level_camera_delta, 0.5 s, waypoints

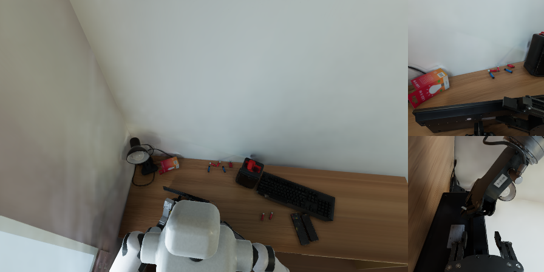R -53 1260 396, -75 -11 65, -3 -98 -21, 52. L -104 1291 408, 36 38 85, 92 0 -39, 0. Camera 1362, 2 84 54, 100 -3 0

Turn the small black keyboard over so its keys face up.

R502503482499500500501 L500500500
